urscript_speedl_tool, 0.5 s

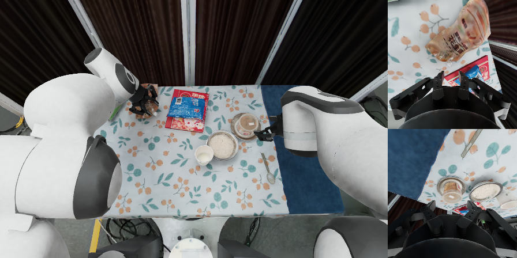R 278 752 337, -38 82 43, -75 0 -66, 85. L -174 797 439, 38 92 -3, 58 -21 79, 40. Camera 878, 1 92 39, 100 -1 0

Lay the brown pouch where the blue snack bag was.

speedl(in_tool([0.000, 0.000, 0.000, 0.00, 0.00, 0.00]), a=5) # right
rq_move(0) # right
speedl(in_tool([0.010, -0.004, 0.025, 0.31, 0.05, -0.33]), a=5) # left
rq_move(134) # left
